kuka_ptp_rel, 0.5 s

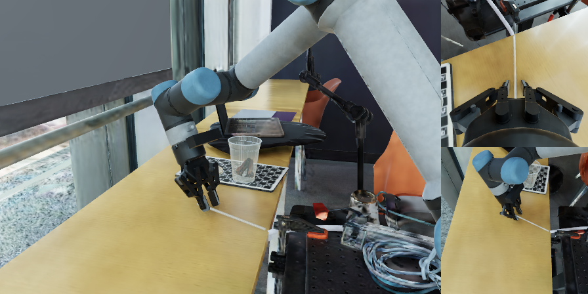R joints -213 -51 85 -96 -94 -187, 540 -204 23, -43 20 -88, 42 91 0, 29. Camera 304 584 415, 24 -92 -30, -97 -25 0

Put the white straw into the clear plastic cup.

PTP_REL {A1 0.33, A2 -0.35, A3 0.03, A4 0.13, A5 -0.13, A6 -0.12}
GRIP(0.0)
